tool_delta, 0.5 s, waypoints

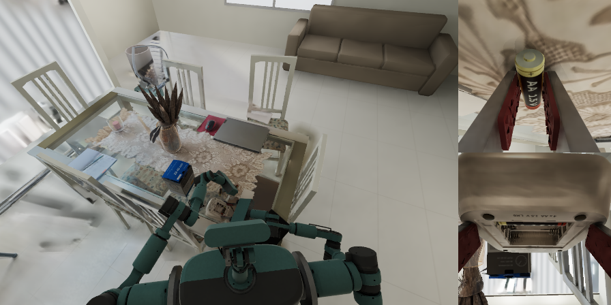R -51 1078 497, -83 44 33, -37 0 -93, 71. L -5 1111 665, 42 87 26, -54 1 84, 14. Camera 1130, -2 76 65, 100 3 0

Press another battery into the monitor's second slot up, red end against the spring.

R500500500500500500499 L494488447500500500490
